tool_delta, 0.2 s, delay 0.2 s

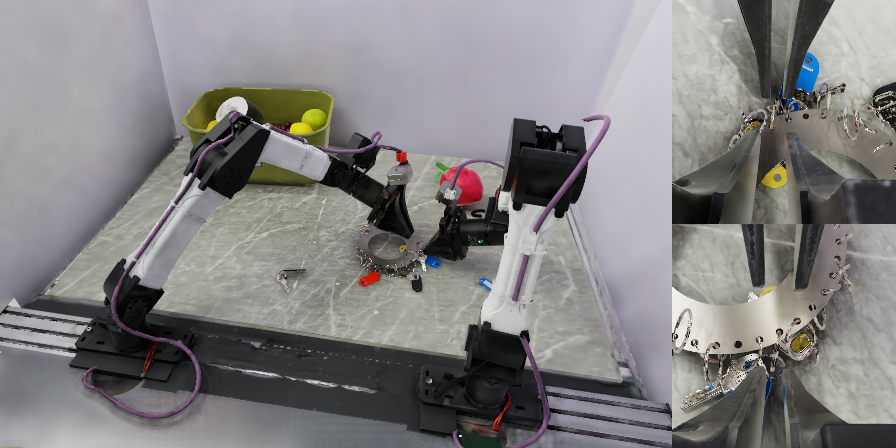R 204 677 765, -83 38 40, 41 -6 91, 10. L 159 647 789, 85 35 -39, -41 -2 -91, 15. Camera 705, 0 62 78, 100 0 0

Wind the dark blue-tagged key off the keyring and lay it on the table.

R497501502500500501501 L500500500500500500500
